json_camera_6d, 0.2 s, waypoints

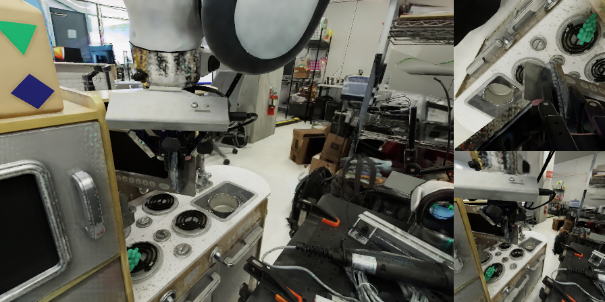R -99 23 419, -10 76 65, -99 1 -16, 21. Camera 511, 5 -93 -36
{"arm": {"position": [-0.099, 0.023, 0.419], "rotation": [0.131, 0.655, -0.744, -0.986, 0.012, -0.164], "gripper": 0.021}}

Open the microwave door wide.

{"arm": {"position": [-0.101, 0.025, 0.409], "rotation": [0.163, 0.648, -0.744, -0.981, 0.023, -0.195], "gripper": 0.000}}
